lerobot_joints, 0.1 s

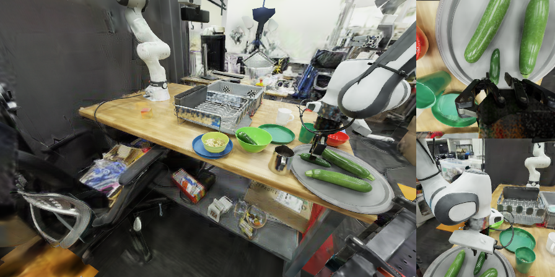R joints -26 24 13 -142 -14 164 -35, 454 -82 42, -2 1 -100, -55 84 2, 47. Camera 197 529 436, 75 -39 -54, -45 -89 2
{"j1.pos": -25.9, "j2.pos": 24.0, "j3.pos": 12.7, "j4.pos": -142.0, "j5.pos": -14.3, "j6.pos": 164.2, "j7.pos": -35.3, "grip.pos": 54}

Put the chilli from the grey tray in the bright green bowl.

{"j1.pos": -22.0, "j2.pos": 27.7, "j3.pos": 8.7, "j4.pos": -140.7, "j5.pos": -16.8, "j6.pos": 168.0, "j7.pos": -31.7, "grip.pos": 53}
